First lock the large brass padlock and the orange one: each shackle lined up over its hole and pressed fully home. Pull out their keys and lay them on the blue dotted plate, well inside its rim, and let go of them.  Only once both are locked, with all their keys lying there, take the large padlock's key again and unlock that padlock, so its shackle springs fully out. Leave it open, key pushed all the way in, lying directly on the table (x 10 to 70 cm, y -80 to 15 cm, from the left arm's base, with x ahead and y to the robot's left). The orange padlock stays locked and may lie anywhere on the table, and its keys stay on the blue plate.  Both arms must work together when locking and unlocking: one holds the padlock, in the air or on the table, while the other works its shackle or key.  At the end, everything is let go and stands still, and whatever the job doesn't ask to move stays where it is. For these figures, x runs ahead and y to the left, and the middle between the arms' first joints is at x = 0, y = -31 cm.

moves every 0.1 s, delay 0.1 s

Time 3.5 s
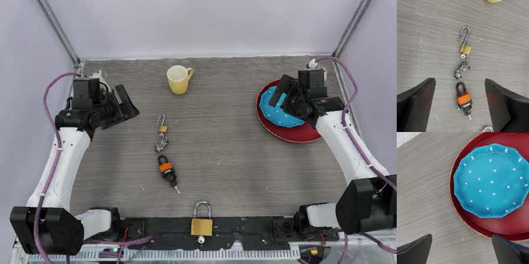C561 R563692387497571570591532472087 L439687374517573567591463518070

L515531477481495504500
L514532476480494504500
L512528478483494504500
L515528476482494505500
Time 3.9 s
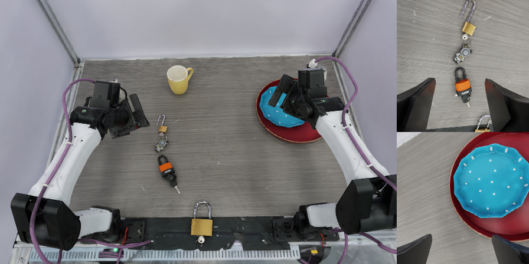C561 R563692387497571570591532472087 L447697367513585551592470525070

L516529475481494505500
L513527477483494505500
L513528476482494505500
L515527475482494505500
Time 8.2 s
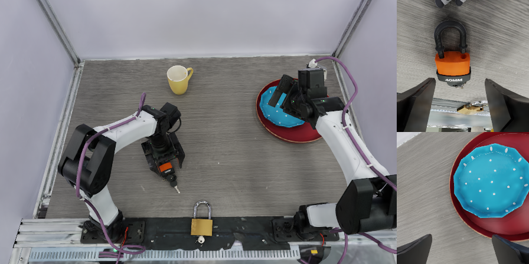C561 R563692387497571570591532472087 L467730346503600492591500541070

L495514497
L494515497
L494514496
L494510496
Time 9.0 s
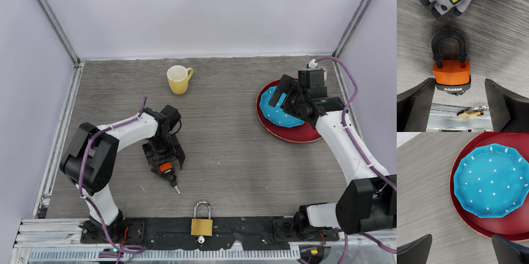C561 R563692387497571570591532472087 L467733346504600492591500540070

L494505496
L497503498
hold
hold
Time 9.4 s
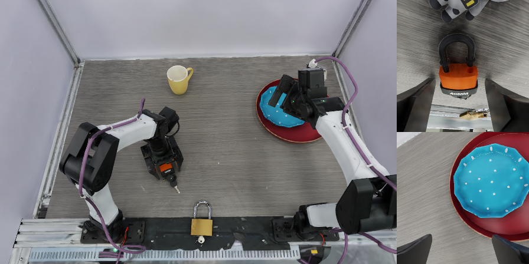C561 R563692387497571570591532472087 L466734346504600491592500540070

hold
hold
L500499500500500500460
L500499500500500500460
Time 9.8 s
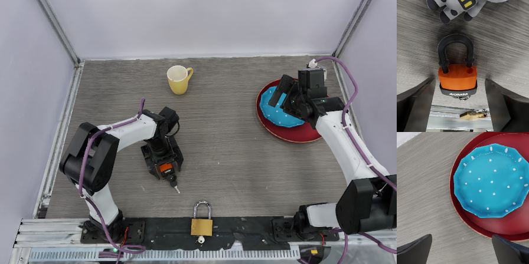C561 R563692387497571570591532472087 L466735346504600491592500540053

L500499500500500500460
L500499500500500500460
L500499500500500500460
L500499500500500500460
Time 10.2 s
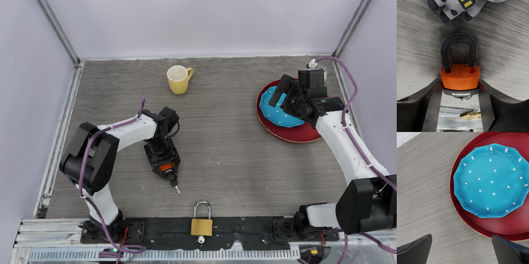C561 R563692387497571570591532472087 L466735345504600491592500540048

R496499499502498500460 L500494500503501500490
R491498498504497500460 L500488500507503500490
R483496497508494499460 L499476501513507501490
R475489497513491499481 L500465502520511501490
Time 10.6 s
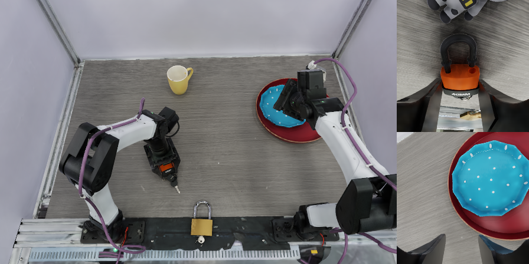C561 R562695386496573569591531473044 L465734345504600492592500539048

R471480499518489499486 L501456506525513501490
R473475502520489498500 L500455506527513502490
R474475504521489498500 L498462508526512503490
R474477505521489498500 L497468510525512504490
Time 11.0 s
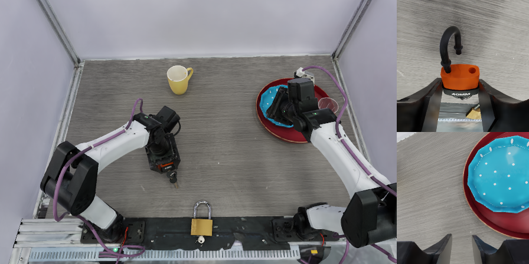C561 R552694383487565575594533488030 L467722345506599515596490525048

R474478504520489498500 L499475516525512505490
R473476504521490498500 L502477522527512504490
R473474504522490498500 L506479528529512503490
R473475503522490498500 L509478532531512501490
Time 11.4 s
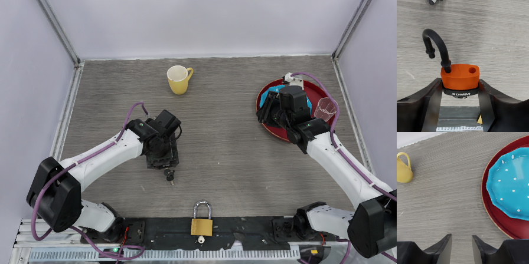C561 R542693380477554581595531506030 L466717347505594533599491509048

R474474503522490499500 L511476536533512500490
R474473504522490499500 L513474538534512499490
R473473503522490500500 L515472540534512499490
R472472503522490500500 L517470541535512498490
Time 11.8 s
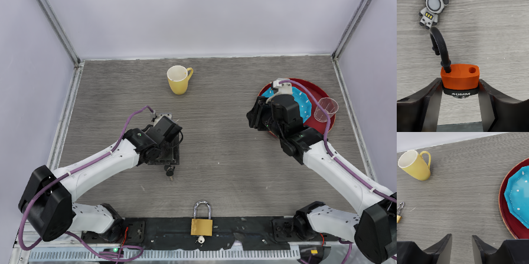C561 R535691379469545584594528519030 L468716351509587549600493495048

R472472502522490500500 L517468541535512498490
R472470502522490501500 L518465541536512497490
R472470501522490501500 L519462541537512496490
R472471500522490501500 L520459542537512495490
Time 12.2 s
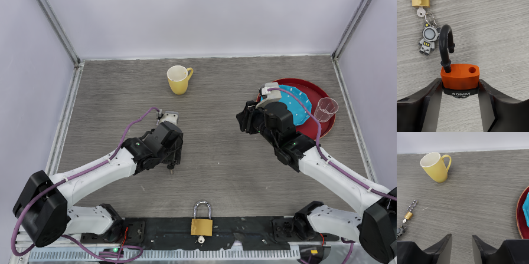C561 R526689378460534585591523534030 L470715357516575565598498479048

R471472500522490501500 L521457541537512494490
R471473500521490501500 L522453541538512494490
R471475500520490501500 L522450541538512493490
R471477500520490500500 L523448540539512492490
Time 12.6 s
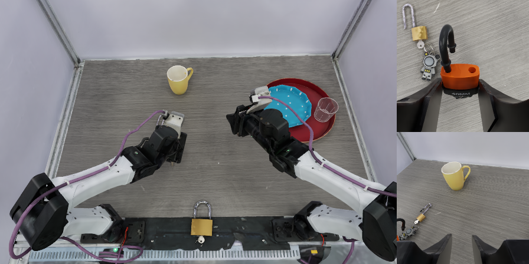C561 R517685376449521584586516548030 L473714364527558577592507463048

R470478498520489501500 L523445539539512491490
R469477497520488501500 L523445539538513490490
R468476496520488501500 L522445538538513490490
R468475495520488501500 L523446536537514491490
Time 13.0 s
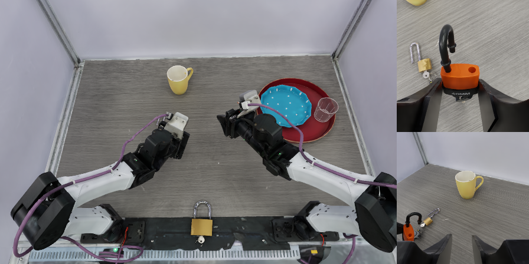C561 R509684375441512580581507558030 L476711372538539584587516453048

R469476494519488502500 L522446532536514491490
R473478494518489502500 L522443529535513490490
R477479495516490502500 L520442525533512489490
R484480496513493502500 L516445519528508489490
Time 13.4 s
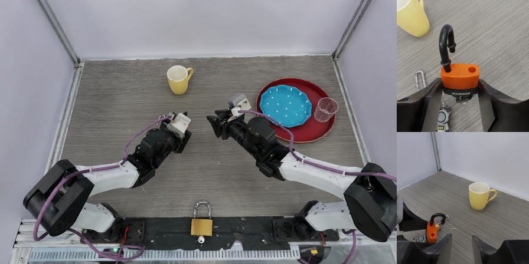C561 R502682374435504576576500565030 L479710378547526585581524447048

R486481496511494503500 L514447515525507489490
R487482496510494503500 L512450513523506490490
R486484496510494503500 L510453513522506490490
R485485496510494502500 L509457512521505491490
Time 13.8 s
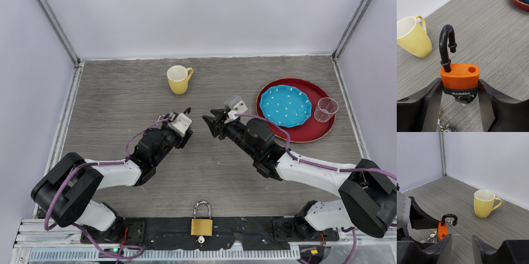C561 R499681373431500573573496569030 L481706381553516584578529445048

R485484495510494502500 L508457511521505491490
R486483495510494502500 L509456510521505491490
R489483496508495503500 L507457509519504491490
R492483498507497503500 L505458507517503491490
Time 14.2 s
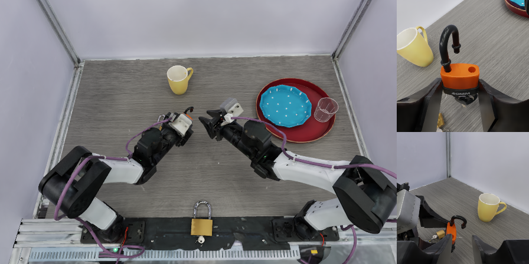C561 R496681372428498570570492571030 L483705383557510582576532444048

R494483498506497504500 L504459505515502491490
R494484498506498503500 L504460505514501491490
R495484498506498503500 L504463504513501492490
R495485499505498503500 L503464504512500492490
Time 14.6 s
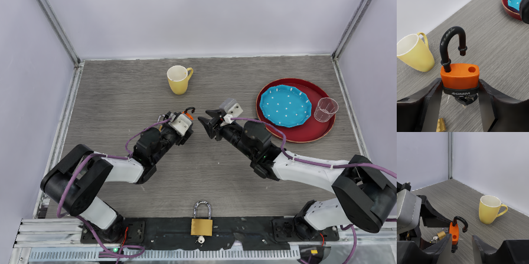C561 R496680372428497569569492572030 L483704383558507581576533444048

R496486499504498503500 L503465504512500492490
R497489500503499503500 L502469504510500493490
R497492500 L502472503509500494490
R498494501 L502478503507500495490
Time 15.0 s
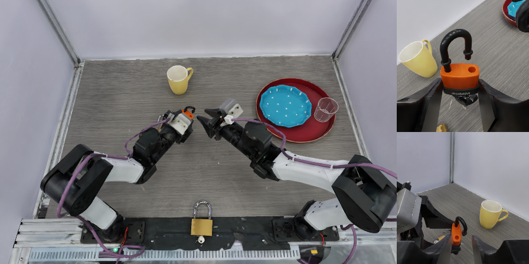C561 R495678372427493568568491572030 L484700383558501581576534445048

R499496501 L501482502506500496490
R500497501 L501486502504500497490
R500497501 L501491501
R500497501 L500495501
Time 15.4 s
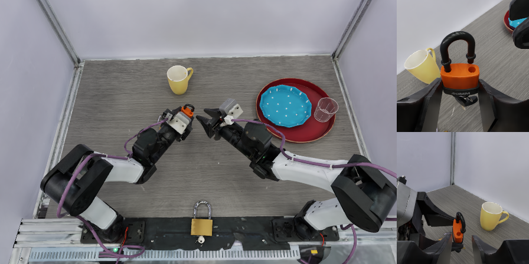C561 R495678372427493568568491573030 L484696384558496581578534447048

R500497501 L500496501
L500497501
L500497501
hold
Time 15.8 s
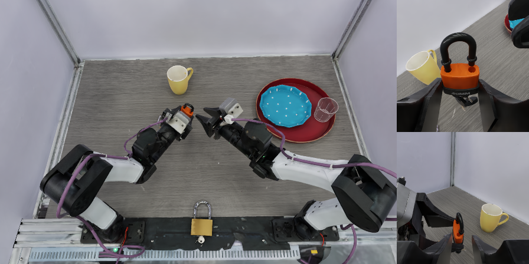C561 R495677372427492568568491573030 L484695384558494581578534447048

hold
L500503500
L500503500
L500503500
L500503500
L500503500
L500503500
R501501499 L506503496499502501490
R501500497498501499500 L512503492499504500490
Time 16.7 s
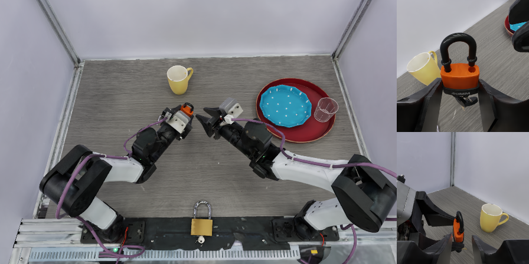C561 R495677372427492568568491573030 L484695384558494581578534447048

R501499496498502500500 L521502485499506500490
R501498495498502500500 L526501481500508500490
R503494497499503501500 L526501481500508500490
R504494499499503501500 L520501484500506500490
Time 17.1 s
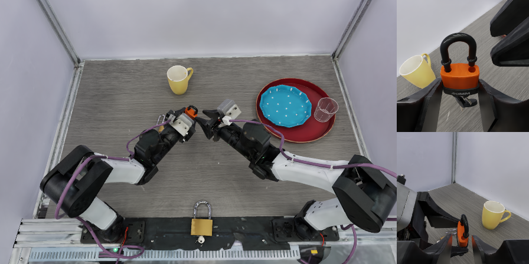C561 R494678370427495568568491573030 L490695380564495577574534441048

R504494500500503502500 L515501487500505500490
R504495500 L513501489500504500490
R503495500 L512501490500504500490
R503495500 L510501491500503500490
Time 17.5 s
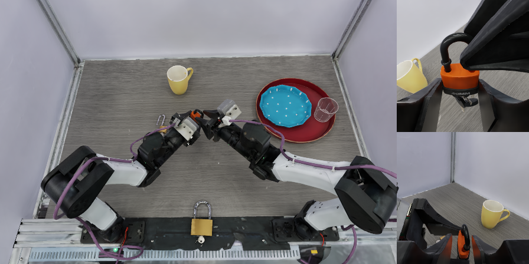C561 R495678370428495569569491572030 L493695377566495575571534439048

R503495500 L510501491500503500490
R502496500 L510501491500503500490
R501498500 L510501491500503500490
L509501492
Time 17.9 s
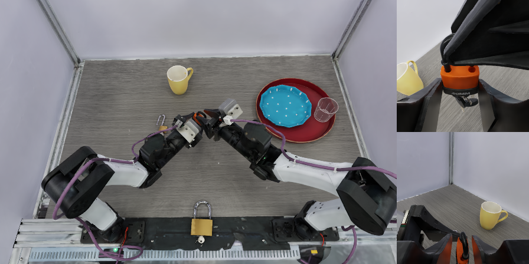C561 R495676370428493570570492571030 L495695375568495573570534437048

L507501493
L505501495
L504501497
L503501498
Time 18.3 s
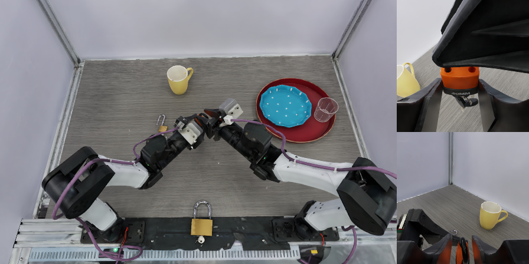C561 R495676370429493570570492571030 L496695374569495572569534436048

L502501498
L502501498
hold
hold
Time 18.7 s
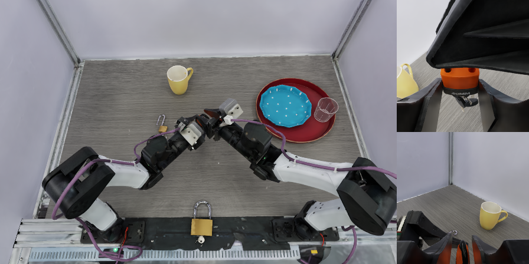C561 R495676370429493570570492571030 L497695373570495571568534435048

hold
R500502500
R500502500
R500502500
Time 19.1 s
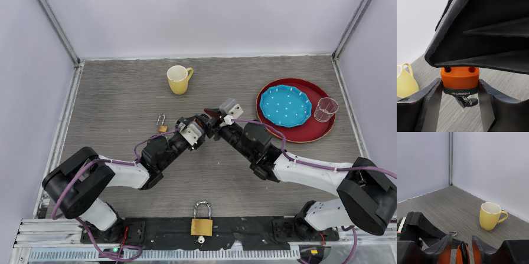C561 R495676370429493570570492571030 L497695374569495572569534436048

R500503500
R500503500
R500502500
R500503500
R500503499
R500503500
R500503500
R500502500
R500502500
R500502500
R500502500
R500502500
R500502500
R500502500
R500502500
R500502500
R500502500499500499470
R500502500499500499470
